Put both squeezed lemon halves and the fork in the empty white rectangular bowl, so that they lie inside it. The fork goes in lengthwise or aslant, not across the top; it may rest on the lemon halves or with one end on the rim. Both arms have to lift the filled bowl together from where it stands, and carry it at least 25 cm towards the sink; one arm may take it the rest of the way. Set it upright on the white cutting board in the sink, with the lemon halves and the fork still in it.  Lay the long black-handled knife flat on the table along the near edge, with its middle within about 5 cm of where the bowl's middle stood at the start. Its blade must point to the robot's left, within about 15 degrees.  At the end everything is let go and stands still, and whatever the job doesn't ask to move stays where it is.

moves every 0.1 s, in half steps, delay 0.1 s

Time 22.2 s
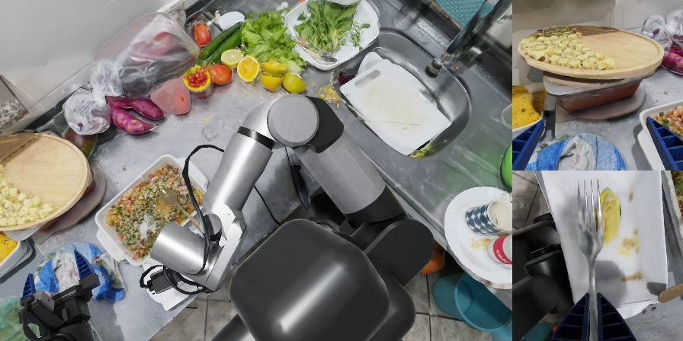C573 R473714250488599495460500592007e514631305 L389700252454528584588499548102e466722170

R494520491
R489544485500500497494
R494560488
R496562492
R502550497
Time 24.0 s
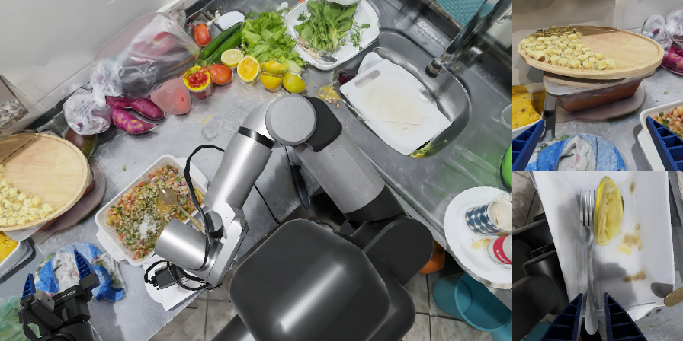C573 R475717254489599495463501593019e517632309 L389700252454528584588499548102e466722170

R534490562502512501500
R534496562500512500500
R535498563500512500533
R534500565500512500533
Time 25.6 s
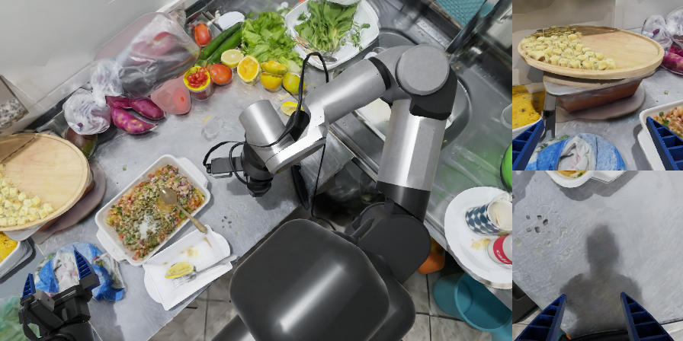C573 R502714306484599500495500600052e571630327 L389700252454528584588499548102e466722170

R534500562499514502500
R535500563499514502500
R534500565499514502500
R533500564499514502500
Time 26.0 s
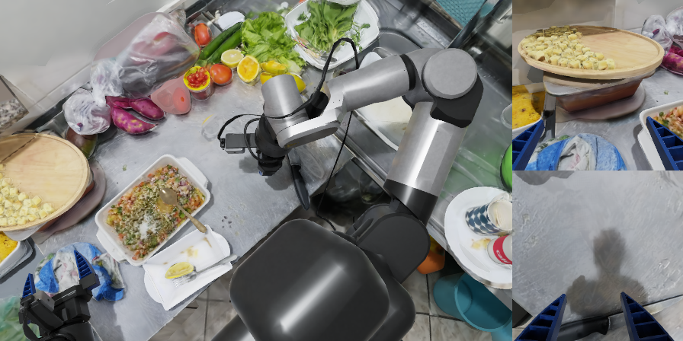C573 R509714320483598501503500600052e582631325 L389700252454528584588499548102e466722170

R534498562499514502500
R534498562500514500500
R534500565500514500500
R535500563499514502500
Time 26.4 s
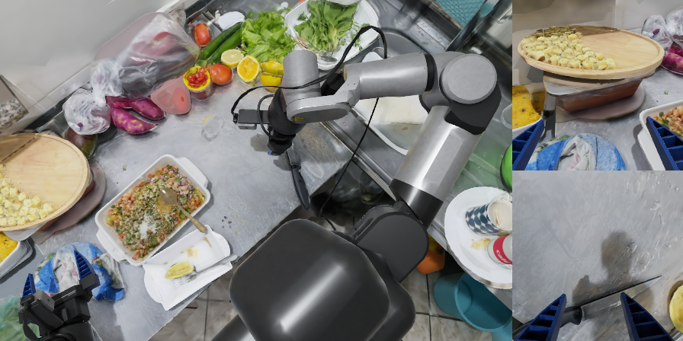C573 R515714333482598502512500599052e589631323 L389700252454528584588499548102e466722170

R535500563499514502500
R535500563499514502500
R535500563499514502500
R534498565502514501500
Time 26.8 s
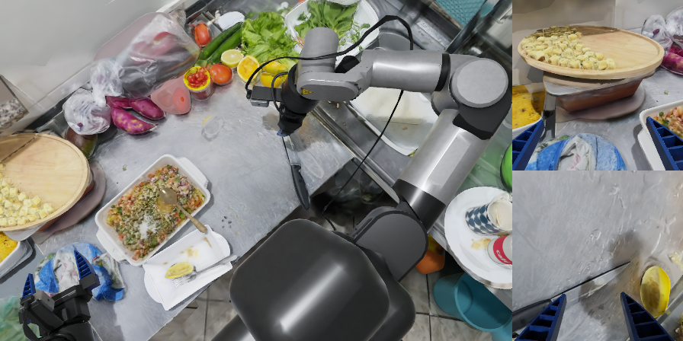C573 R522714346481598503520501598052e593632321 L389700252454528584588499548102e466722170

R533500564502514501500
R534500562499514502500
R521502535499510502500
R517510530500508500500
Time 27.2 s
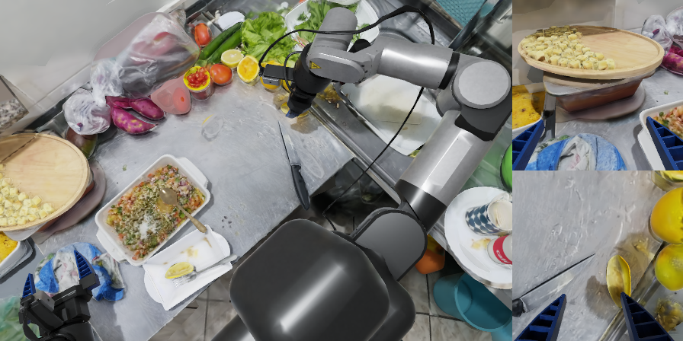C573 R528714357480598506528500596052e595632321 L389700252454528584588499548102e466722170

R517518535500506500500
R518520536499508502500
R511512518
R505516506
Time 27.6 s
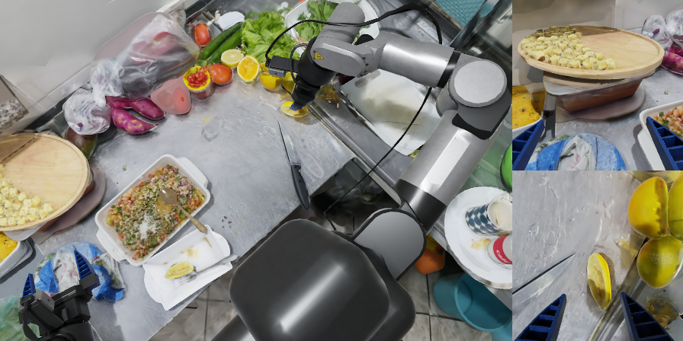C573 R531717363480598506532501595052e594633321 L389700252454528584588499548102e466722170

R499520504
R502522504
R502518504
R503514502
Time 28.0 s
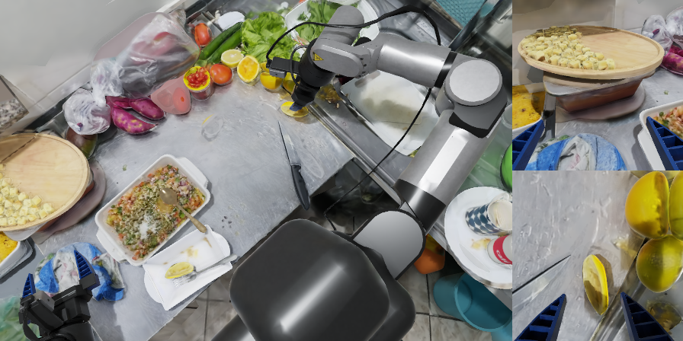C573 R531721364480598506532501595052e594634322 L389700252454528584588499548102e466722170

R502512504
R502512504
R502512504
R502512504
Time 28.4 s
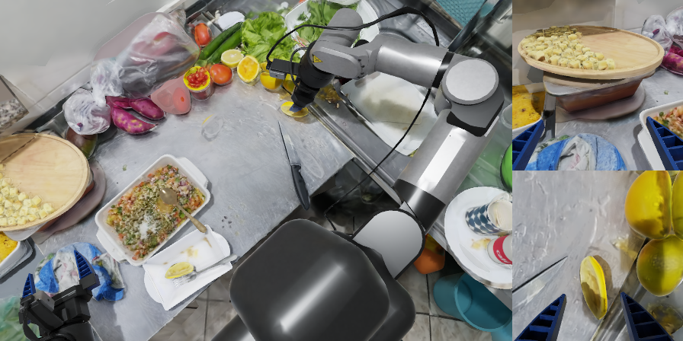C573 R531723364480598506532501595052e593634322 L389700252454528584588499548102e466722170

R502508501
hold
hold
hold
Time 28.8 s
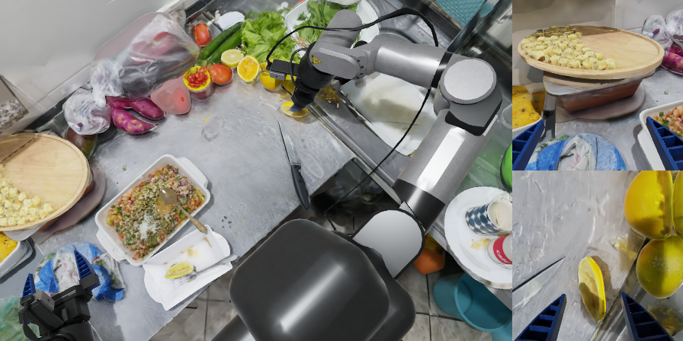C573 R531724364480598506532501595052e593635322 L389700252454528584588499548102e466722170

R501506498500492500500
R502512497500484500500
R504526495500482500500
R504536495500482500500
R504542495498490499500
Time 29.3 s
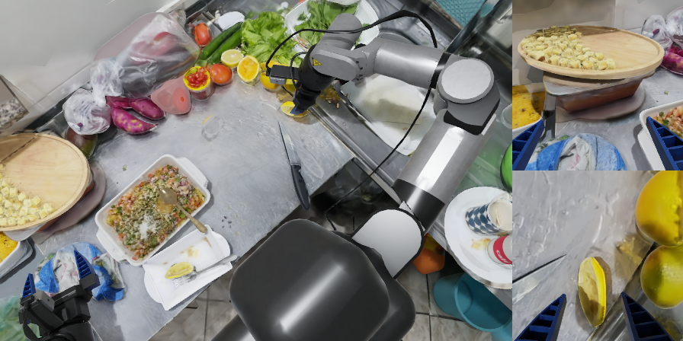C573 R531728364479598504519500598052e593636323 L389700252454528584588499548102e466722170

R501542498
R500534500
R502528501
R502516501500500500460
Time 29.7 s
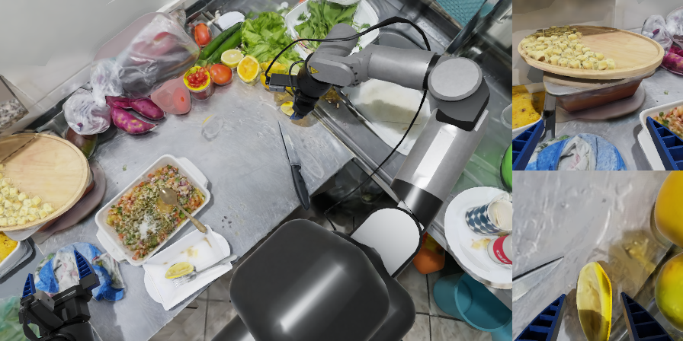C573 R531735364479598503518501598052e591638324 L389700252454528584588499548102e466722170

R503506500500500500460
R500500500500500500463
R500500500501500498479
R500498500501500498479
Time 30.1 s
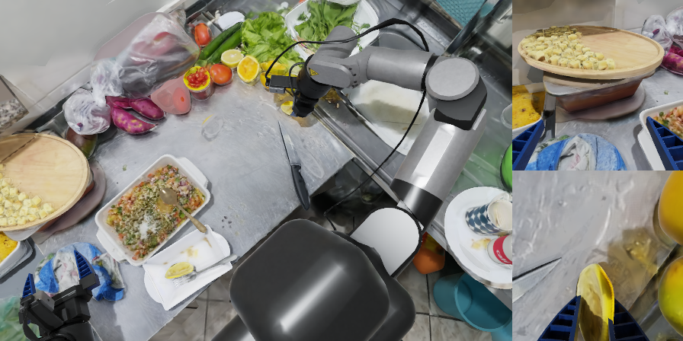C573 R532736364479598504518500598023e591638324 L389700252454528584588499548102e466722170

R498498499500500500479
R498474499
R498448499
R489434492500498503490
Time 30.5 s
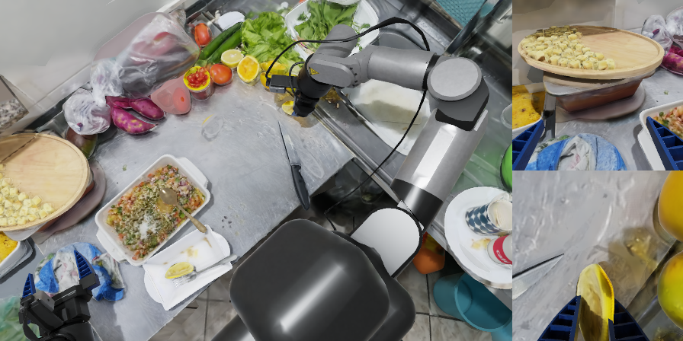C573 R532732363480598503518501598022e592637324 L389700252454528584588499548102e466722170

R480434480
R470446466499494502490
R465456457500492503490
R462464450500492503490
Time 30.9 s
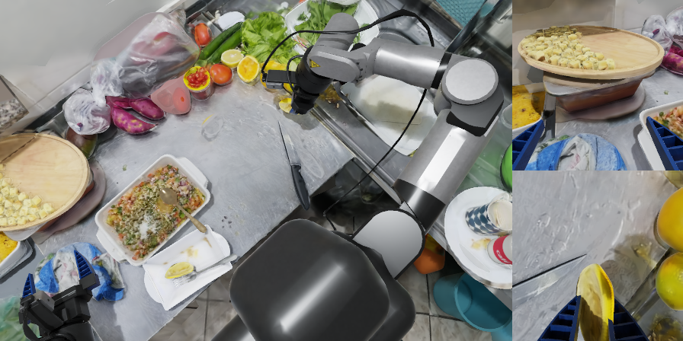C573 R527721356479598501515502599022e593634322 L389700252454528584588499548102e466722170

R464466448499492502490
R462470447499492502490
R461472444499492502490
R463476443499492502490
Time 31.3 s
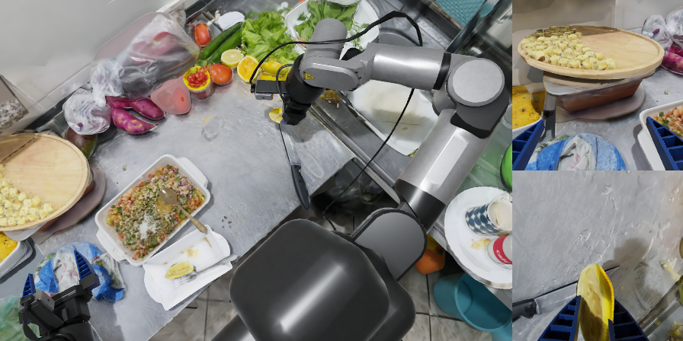C573 R520715345478598499510504599022e593632322 L389700252454528584588499548102e466722170

R460480443500492503490
R461486442500492503490
R461488442499492502490e482508511
R458492442500494500490e475510514
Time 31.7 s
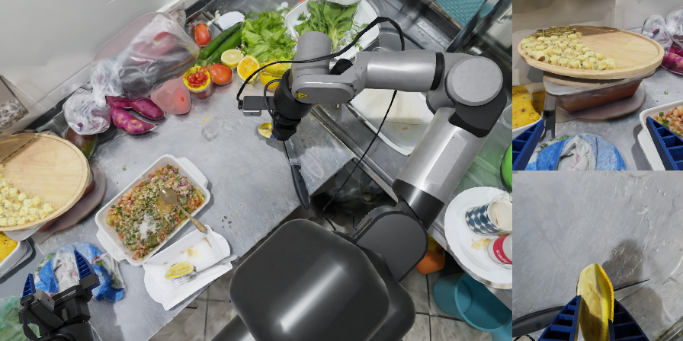C573 R512712333477597497506505600022e589632323 L389700252454528584588499548102e466722170

R461498442500494500490
R462500440499492502490
R461498442500492503490
R458498442500494503490
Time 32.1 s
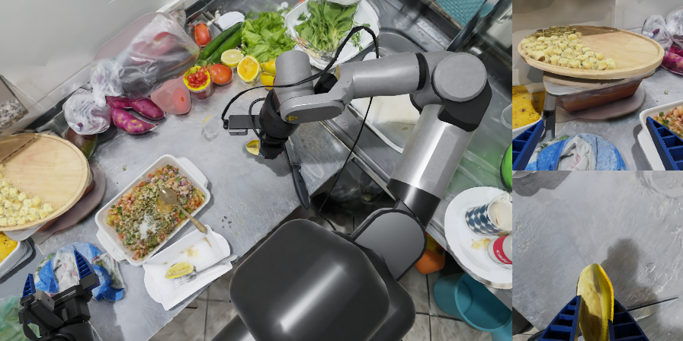C573 R505712321477597495502506600022e583633326 L389700252454528584588499548102e466722170

R458498442499494502490
R459498440499492502490
R459498440500492503490
R458498442500494503490
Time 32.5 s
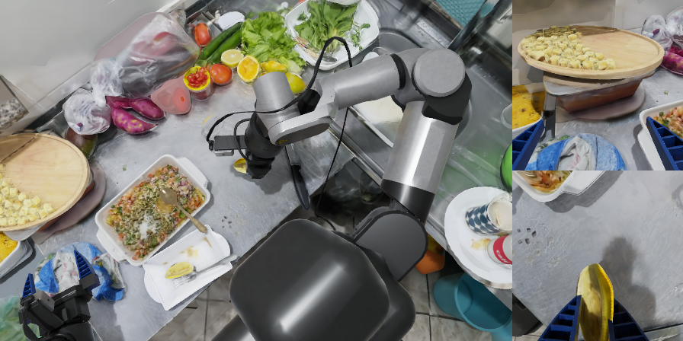C573 R497713308476597492498507600022e574633328 L389700252454528584588499548102e466722170

R459498440500494503490
R459498440500492503490
R459498440499492502490
R459498440499494502490
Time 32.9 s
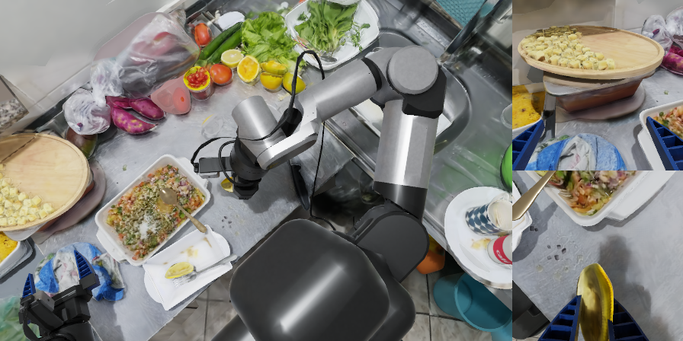C573 R489713296476597490494508599022e563633329 L389700252454528584588499548102e466722170

R458498442500494503490
R458498442500494503490
R458498442500494503490
R458498442500494503490
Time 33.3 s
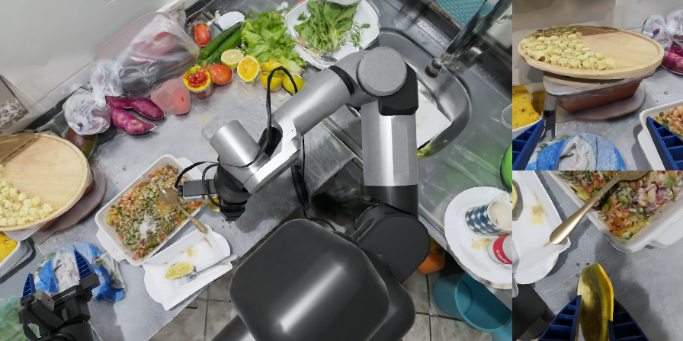C573 R481713284476596489490509599022e550634327 L389700252454528584588499548102e466722170

R458498442499494502490e436510485
R458498442499494502490e439510482
R459498440498494503490
R463498446500494503490
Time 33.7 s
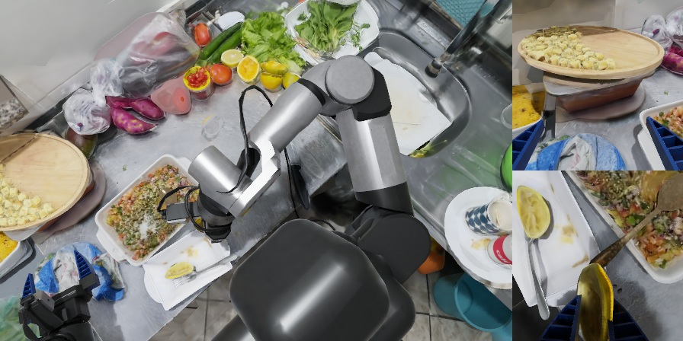C573 R473714272476596487486510599022e537635324 L389700252454528584588499548102e466722170

R468498456
R473498465499498502490
R484498481
R487498483
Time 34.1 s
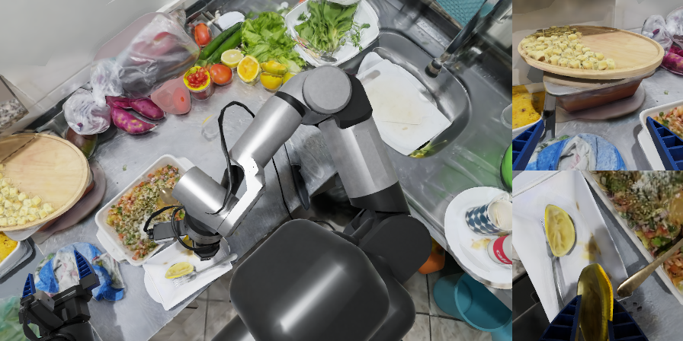C573 R469714264476596486484511598021e529635320 L389700252454528584588499548102e466722170

R484498481500498503490
R486498482
R488498486
R488498489
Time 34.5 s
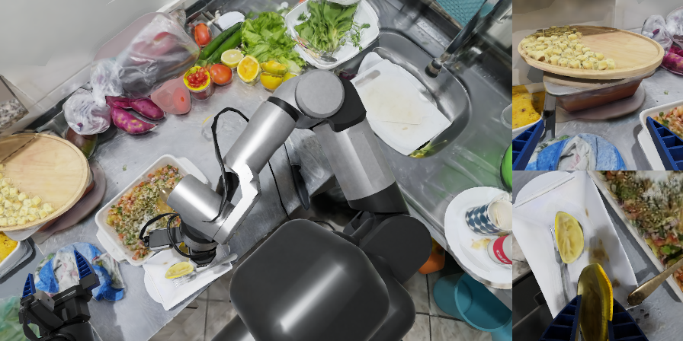C573 R467714261475596485483510598021e526635318 L389700252454528584588499548102e466722170

R490498490
R490498490
R490498490500498500490
R490498493e493488490
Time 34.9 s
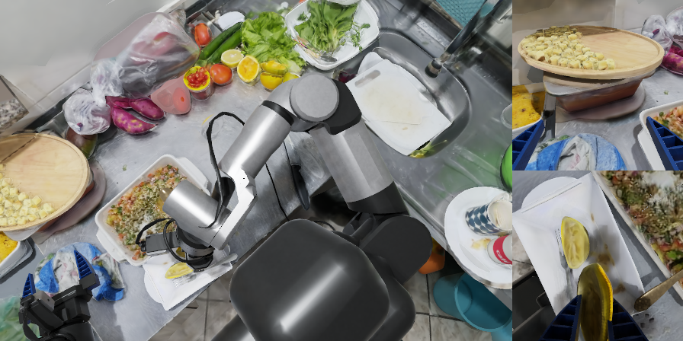C573 R465714259475596485482511598021e524635317 L389700252454528584588499548102e466722170

R494498495e498488493
hold
hold
hold
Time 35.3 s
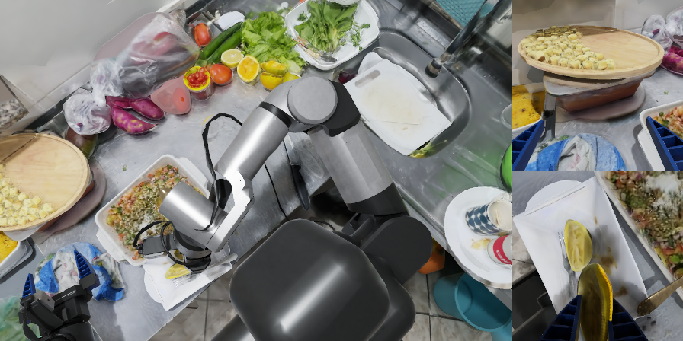C573 R464713258475596485482511598021e523634315 L389700252454528584588499548102e466722170

hold
R495522496
R492544491500500503490
R497558488 Le495490474
R499562487 Le494488468
R502560491 L503504500
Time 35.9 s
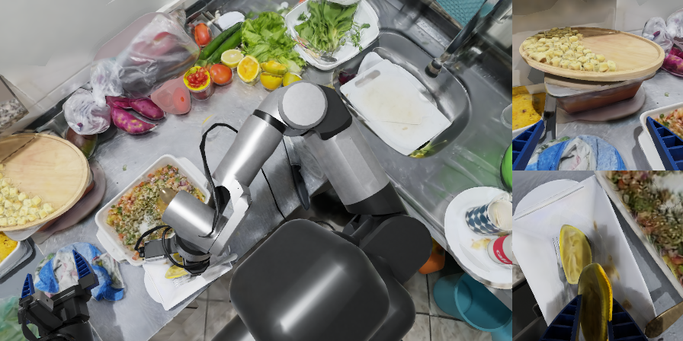C573 R462723256474595485481510598021e520638315 L389700252454528584588500548102e466722168

R502554497
R503542500
R503534500e498534506
R501518498499500502514e501526506 Le496492482
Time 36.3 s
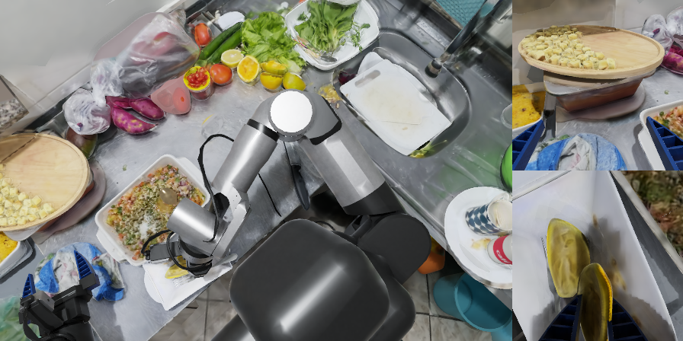C573 R462733256474595486481509598021e519643314 L389700252454528584588499548102e465721167

R502506497497502500514 Le497494483
R501500496498500499511
hold
hold
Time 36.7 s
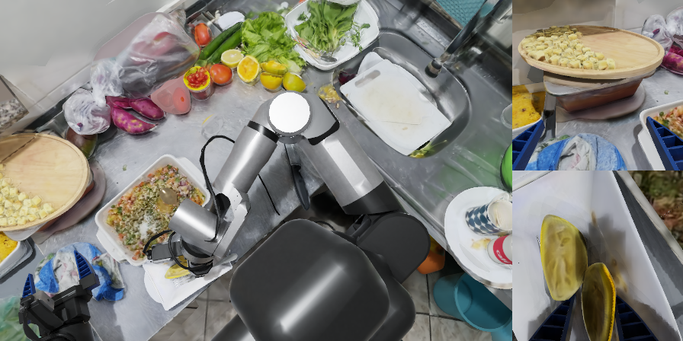C573 R462734256474595485482510598033e519646315 L389700252454528584588499548102e465721165

hold
hold
R502476501 L510504493494506488460
R505452504 L519506484489510477460
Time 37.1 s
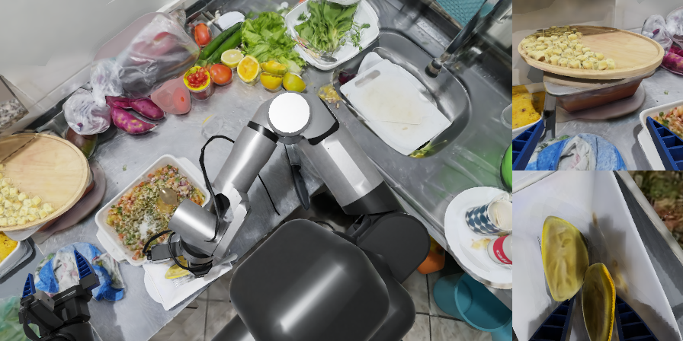C573 R463732256475596485482511598033e519644315 L391701252458532585589496546088e462719163

R502436507498502503500 L517502477486510475460
R506432509496504502500 L518502479484512471473e434442444
R513450512486514499500 L518502479484512471486e435430437
R517468515476522499500e555512540 L519510474481512471500
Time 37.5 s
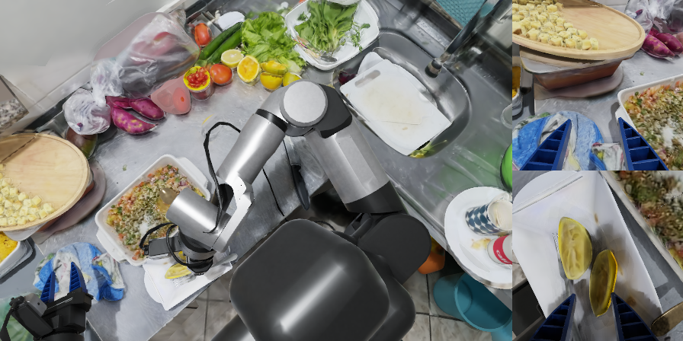C573 R465720257474595481487516598033e525641319 L396701248474548584590481539043e451709156

R523490517474526498500e561528542 L521510475483512470500
R522500514472526497500 L518500479485512469500e452434467
R523506512472524497500 L520502480485512469500e457426464
R522506514472526497500 L522512477483512470500
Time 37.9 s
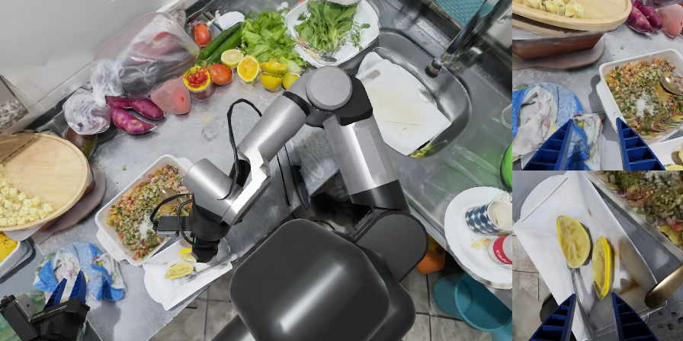C573 R469719260470590468505535593033e537645326 L402702243495561579588465533043e442697149

R523506512472526497500 L528516479483514470500
R522506514472526497500 L529514484485514469500e471442486
R522506514471526496500 L532516486485512469500e475438484
R522506514472526497500 L534526480483512470500
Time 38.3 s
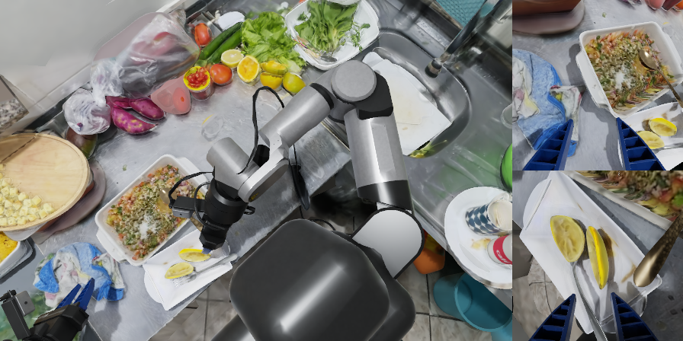C573 R473719263465582456523553581033e551650331 L409706240518568571581449529043e435686147

R521506515472526497500 L541528485483512470500
R524504515472526497500 L542526491484512468500e478458503
R523506517472526497500 L544528490484514468500e476454505
R522506514472526497500 L542534486483512470500
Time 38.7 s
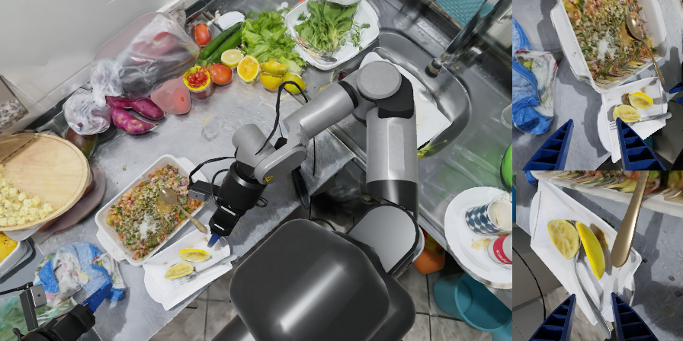C573 R478720265457573447537568563033e565654332 L419712237541569560570434529043e431679148

R521506515474524498500 L542532491486512472500
R519506511480520497500 L535524496488510476500e482476514
R515506511482516497500e536498494 L528520496489508482500e483474513
R509502504490508500500 L512512497494504491500
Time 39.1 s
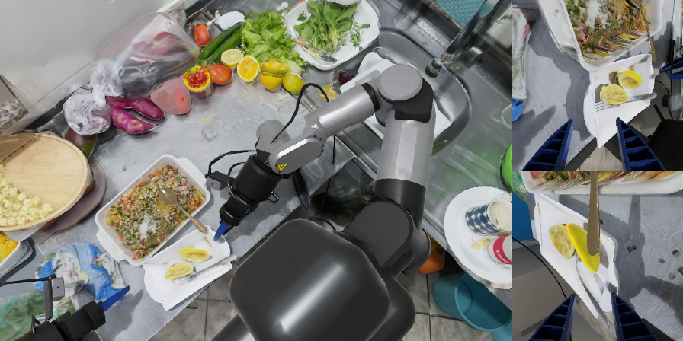C573 R481720267450564443546576546033e575655331 L427717236557565549559425530043e427675151

R507506508494508498500 L510508497496502492500
R506502505491508498500 L512508497496504492500e490482507
R509502504491508498500 L514510498497504490500e490476507
R506502505493508500500 L507510498495502494500
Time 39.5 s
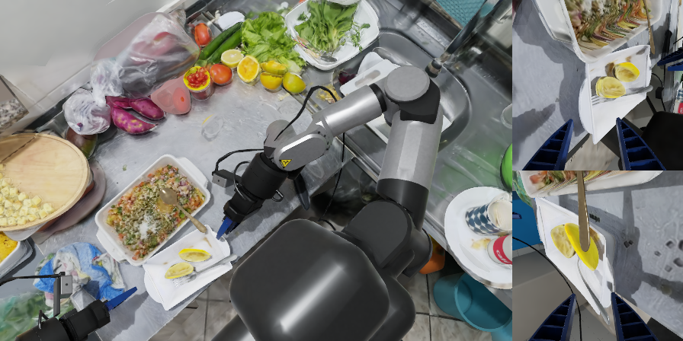C573 R482721269447562442549578539033e579655330 L430719235563563546555422530043e426673152

R505502504493506500500 L507508500495502494500
R505502504494506498500 L507504500498502493500
R504502505496506499500 L508506499498502493500e491478506
R502500504496504499500 L508506499498502493500e490470507
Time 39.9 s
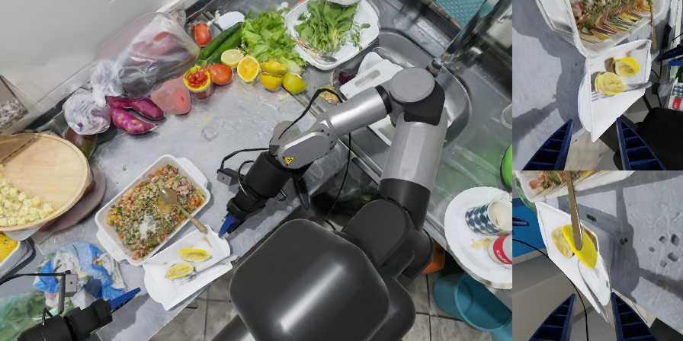C573 R483721269445560442551579533033e581656330 L432720235567560544552420531043e425671154

R503500502 L502506497
hold
hold
hold
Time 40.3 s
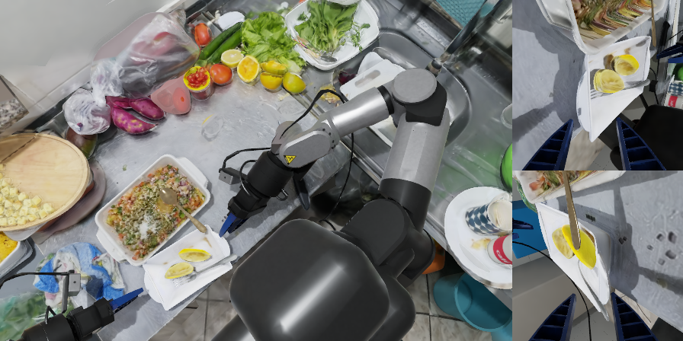C573 R484721269445559442551580532033e581657330 L433721234568560543551420532043e424669154

hold
R492516494499502502500 L504516505
R488530486 L510532510
R483538475 L524540515500502500500
R479534475 L527534517e496500509
R484524478 L524524515e494490508
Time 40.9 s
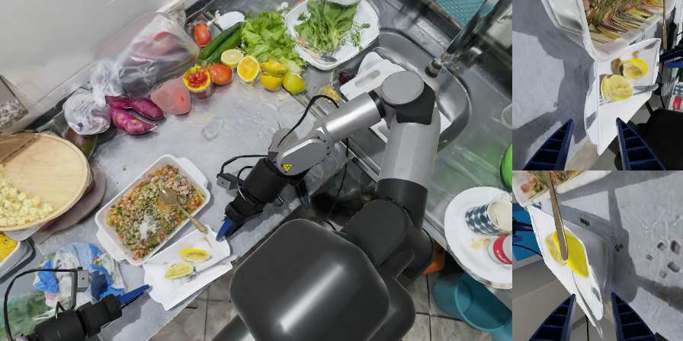C573 R480728266444559442551580531033e578661330 L436728238567560543551420531043e424671155

R486518482 L518520509
R486516485 L518516509
R488512486 L517512507
R491510488 L514510508
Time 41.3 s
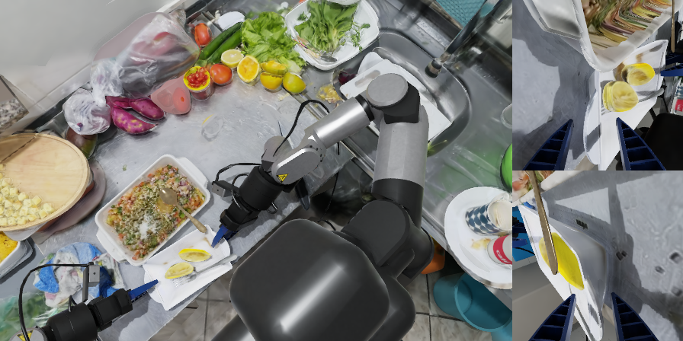C573 R478731263444559442551580531033e573663331 L439731239567561542552420532043e423670156

R494508491 L511510505e495492506
R493506492 L509508504e495488506
R493506492 L508506503
R493506492 L509506504
